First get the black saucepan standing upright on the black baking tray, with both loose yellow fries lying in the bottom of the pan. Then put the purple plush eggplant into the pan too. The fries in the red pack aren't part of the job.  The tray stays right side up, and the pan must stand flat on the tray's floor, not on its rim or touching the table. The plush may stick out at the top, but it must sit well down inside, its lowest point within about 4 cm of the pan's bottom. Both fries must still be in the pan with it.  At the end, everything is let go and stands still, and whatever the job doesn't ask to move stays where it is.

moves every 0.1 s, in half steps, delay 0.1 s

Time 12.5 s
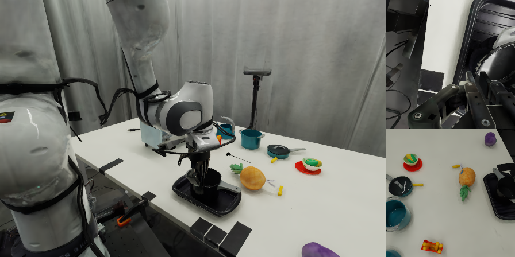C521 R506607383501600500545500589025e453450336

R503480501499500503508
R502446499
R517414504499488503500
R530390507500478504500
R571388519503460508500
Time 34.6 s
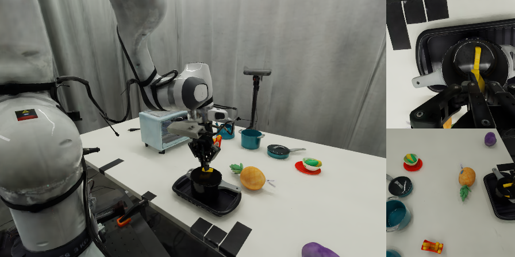C521 R511594394509599492430512571010e449449335

hold
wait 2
R503526498
R505548497
R508576497
R511598498
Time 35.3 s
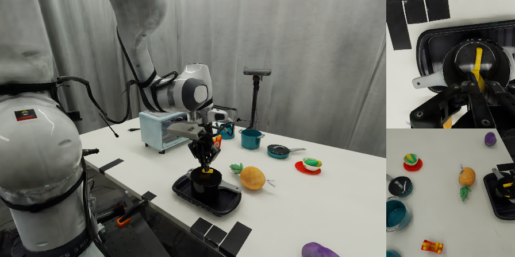C521 R511597393510599492430513570010e452450337

R511600498
R513594499
R514574500
R519556504
R520536509
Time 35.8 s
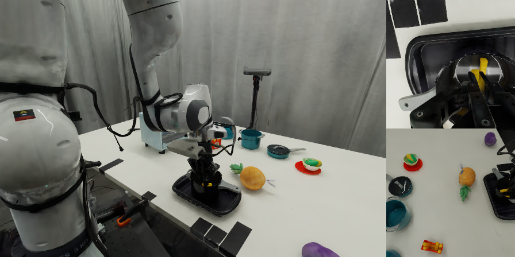C521 R511611391508599492429512570010e460454344

R520522509
R518516510500502500514
R517512508499502498512
R516512507499502498512
R516512507
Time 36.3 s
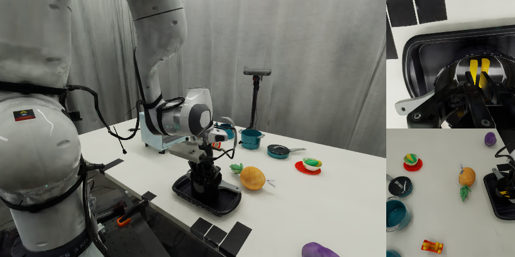C521 R512612392509599492429512570022e462455346

R508482509
R500452512
R506408499501514502500
R510372482499528503500
R539362445500546504500
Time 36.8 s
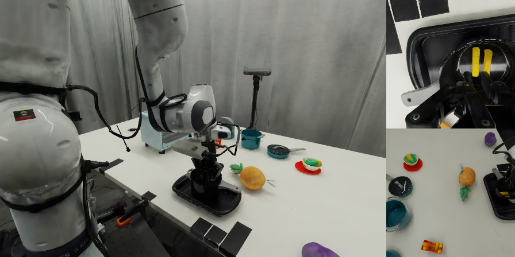C521 R515606393509599491435512575022e460454343

R561368413503558505500
R585398383506572506540
R599426368507584507540
R601454367509592506540
R600472374509598506540
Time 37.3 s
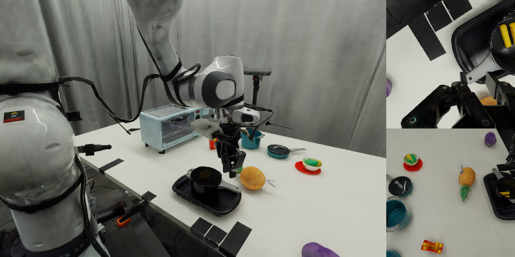C521 R534589373505600492475509596043e453449331

R600488381509600506540
R603500386509600506535
R610518389509598506526
R613528390509598506516
R615544393508592505506
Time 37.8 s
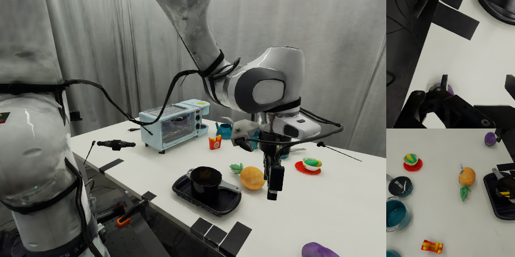C521 R555587348502600496537503593088e462452329

R616556395508586505500
R603572412507570503500
R594582427507556503500
R566580459506536501500
R544570484506522501500
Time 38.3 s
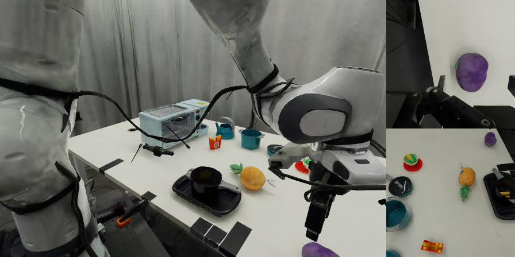C521 R573598328500600498573501568088e478460331

R524546504506512501500
R514522515506508501500
R509504518506504501500
R504496518507504500500
R500496519507502500500
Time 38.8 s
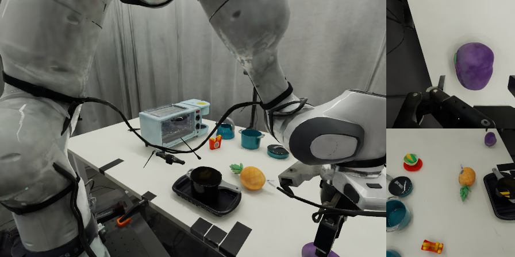C521 R576604326500600497576502565088e485465333

R497498518507502500500
R497498514
R498498508
R498496504
R497496499
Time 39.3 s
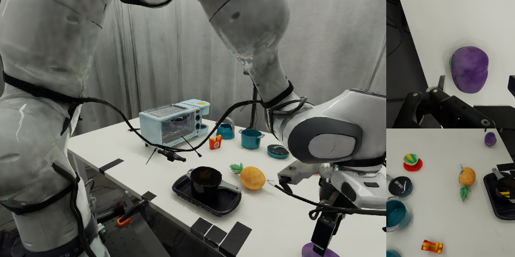C521 R576605329500600500577500564088e485465333

R497496499
R497496499
R496496500
R497496502
R497496502
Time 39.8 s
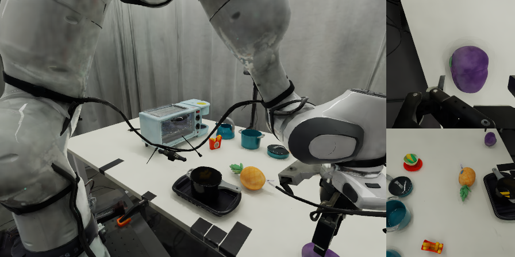C521 R577605329500600500576500565088e485465333

R496498500
R496498500
R496500500
R496500500
R496500500
hold
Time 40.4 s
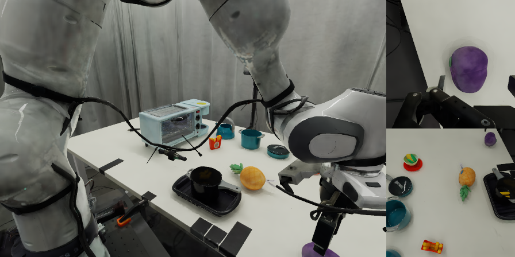C521 R576604329500600500576500565088e485465333

R501522497498498501500
R504544495500496500500
R506564491
R511580488498494501500
R517580489
R521572492
R526556496
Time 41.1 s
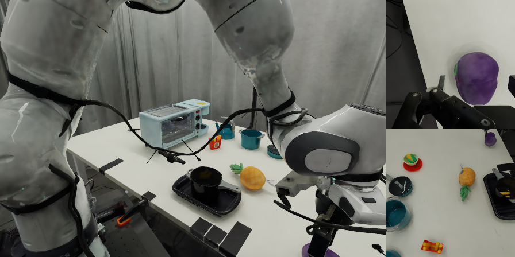C521 R574613328497600501574501567088e489468333

R527544497
R527532497499500494500
R526524496499500494500
R523518495
R523516495
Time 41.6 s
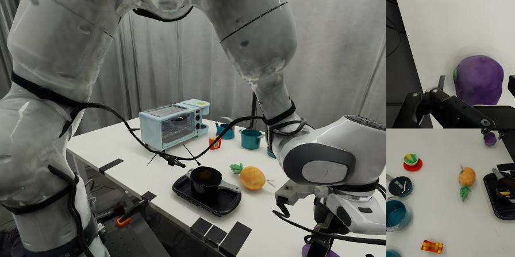C521 R575617328498600501574501567088e492471333

R523516495498500497460
R518518496498500497460
R512514497499500498460
R506510499499500498460
R503504501500500500460
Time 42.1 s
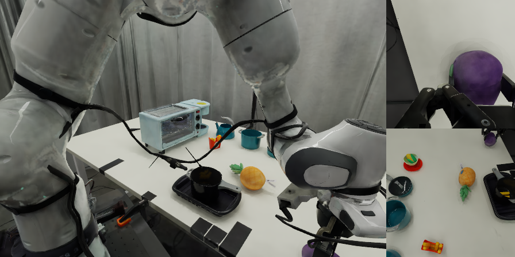C521 R577619328500600500574500567060e493472334

R500502500500500500460
R498502501500500500460
R497500499500500500460
hold
R497464502
R495430503500498500490
R474380523500494500490
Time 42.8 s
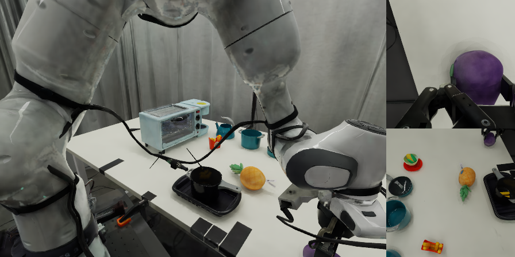C521 R578618328501600500574499567060e491470333

R450336541499490503490
R409326569498486504490
R371334592498488504490
R341366611498488504490
R324396619498486504490
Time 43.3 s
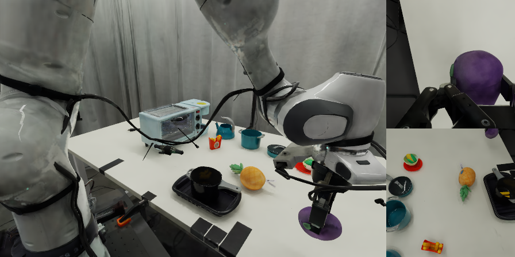C521 R571593342501600501567498574060e476459332

R316424621498486504490
R315442620497486502490
R317458619497486502490
R322468618497486502490
R327480615496486500490
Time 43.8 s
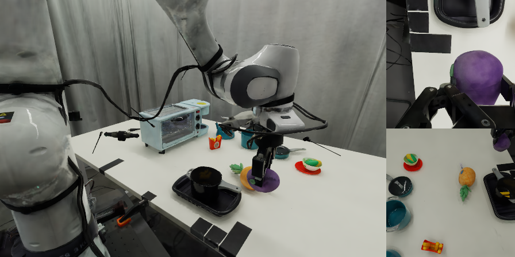C521 R544584369500600502558499582060e456450330

R333490614496488500490
R344506605496490498490
R357516596496492498490
R391526568
R422532541
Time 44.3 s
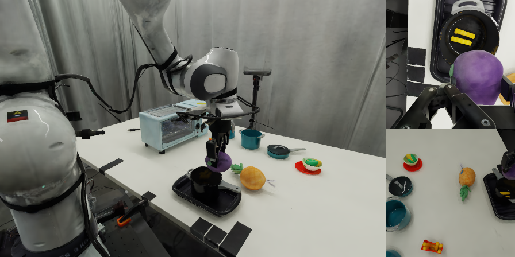C521 R517587393499600501549500587060e448448331

R458524512
R479516497498504497490
R489506490498506497490
R492502491498506497490
R491500489
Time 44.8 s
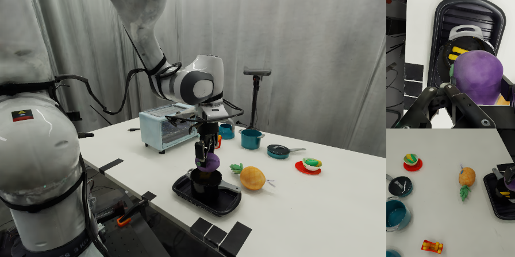C521 R513590396499600501549499587060e447449333

R491500489
R492498491
R493496493
R497494495
R499492494
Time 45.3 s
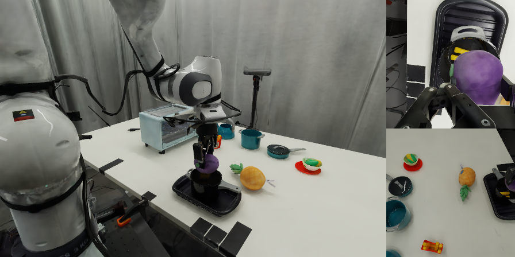C521 R511591395500600500551500586060e447448333

R500492496
R499494498
hold
hold
hold
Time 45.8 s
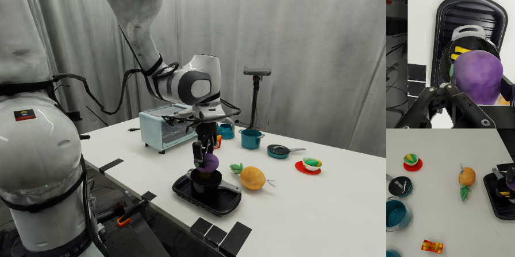C521 R511589395501600500551499586060e447448332

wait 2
R503526501
R503550501
R504578502
R506598506
R509600506
R509594506
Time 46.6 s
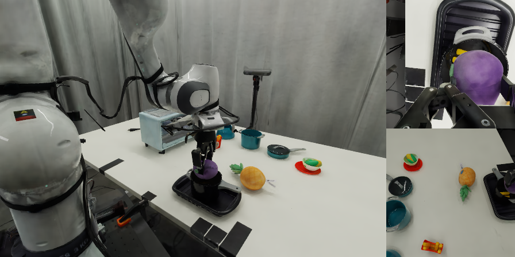C521 R511599394501600500551499586060e451450336

R510574508
R511558510
R514536510
R515522512
R515514512500500500515
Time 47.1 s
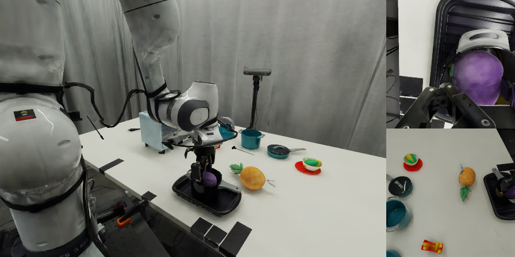C521 R510608393500600500551500586060e458453343

R515512512500500500515
R514512510500500500515
R512512509500500500510
R508482505
R504452502
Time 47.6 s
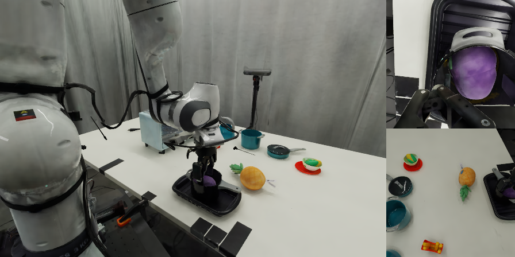C521 R512609395501600500551500586075e458453343

R502402499
R497360495
R492338491
R487332487
R482362483499500503513
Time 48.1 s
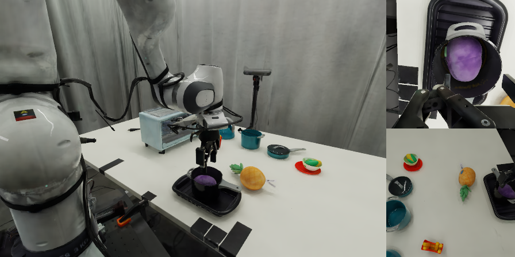C521 R514590397501600500551499586075e450450336

R479392482499500503513
R479436482499500503511
R481466484
R482484486
R483492487
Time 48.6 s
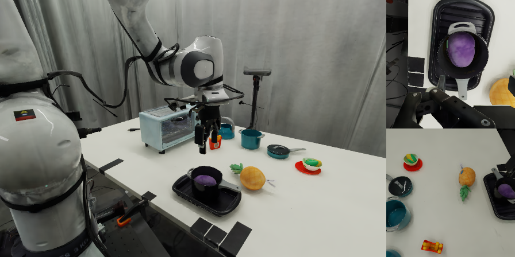C521 R514578397502600500551499586088e441447327

R483492487
R486490490
R489490493
R490494495
R492498495
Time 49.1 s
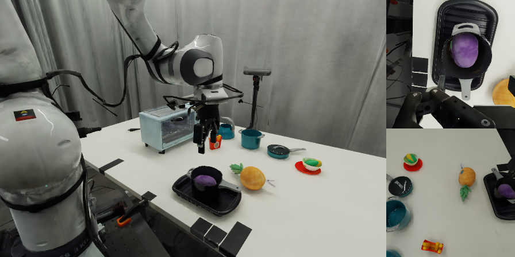C521 R513577395501600499551500586088e440447326

R494502499
hold
hold
hold
R504502502
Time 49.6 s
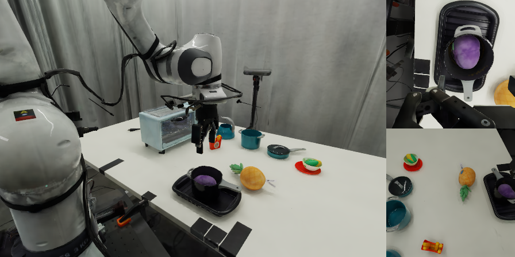C521 R511577395500600500551500586088e439447325

R504502502
R504502502
R504502502
R502502503
R502502503
R502502503
R504502502
R504502502
R504502502
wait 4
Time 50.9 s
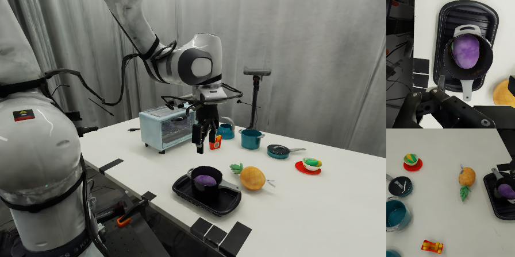C521 R512577395500600500551500586088e439447325

hold
hold
hold
hold
hold
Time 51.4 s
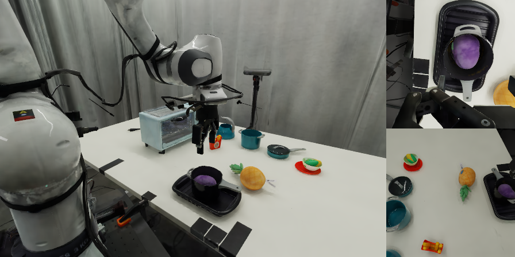C521 R512577395500600500551500586088e439447325

hold
hold
hold
hold
hold
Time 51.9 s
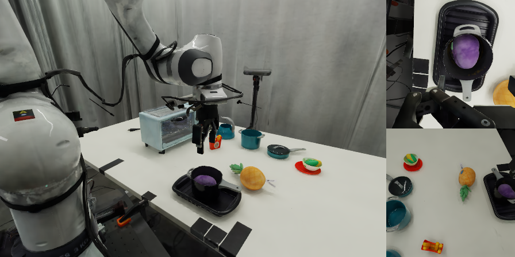C521 R512577395500600500551500586088e439447325

done
